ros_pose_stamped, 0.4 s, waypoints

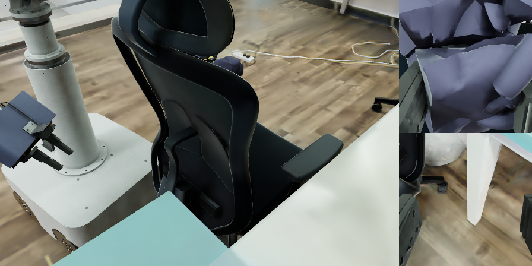R 374 -299 875, 63 34 -70, 48 -88 1, 41. L 301 386 752, 89 -21 -40, -25 -97 -3, 29. Camera 906 -510 1353, -46 62 -64, 80 60 0
right_pose: {position: {x: 0.3743, y: -0.2986, z: 0.8747}, orientation: {x: -0.894, y: -0.228, z: -0.374, w: 0.092}}
right_gripper: {position: 0.0406}
left_pose: {position: {x: 0.3010, y: 0.3861, z: 0.7516}, orientation: {x: 0.830, y: -0.113, z: 0.544, w: 0.055}}
left_gripper: {position: 0.0285}

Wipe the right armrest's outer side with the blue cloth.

right_pose: {position: {x: 0.3735, y: -0.2979, z: 0.8743}, orientation: {x: -0.894, y: -0.228, z: -0.373, w: 0.094}}
right_gripper: {position: 0.0411}
left_pose: {position: {x: 0.4037, y: 0.3464, z: 0.7603}, orientation: {x: 0.841, y: -0.150, z: 0.513, w: 0.088}}
left_gripper: {position: 0.0000}
